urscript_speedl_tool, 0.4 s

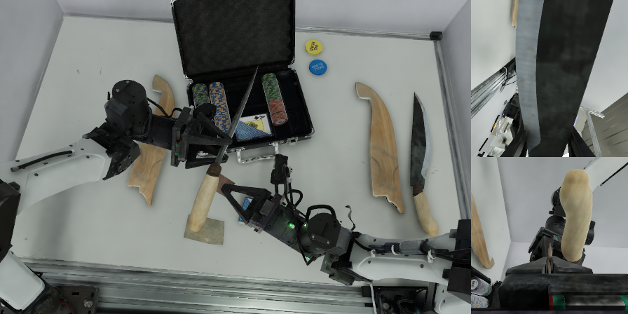R -9 638 197, -85 -6 52, 1 -100 -9, 4. L -23 620 273, 96 7 -27, 16 -92 35, 42. Camera 851, 0 92 38, 100 0 0

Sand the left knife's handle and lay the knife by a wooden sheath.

speedl(in_tool([0.000, 0.000, 0.000, 0.00, 0.00, 0.00]), a=5) # right
rq_move(255) # right
speedl(in_tool([0.000, 0.000, 0.000, 0.00, 0.00, 0.00]), a=5) # left
rq_move(182) # left
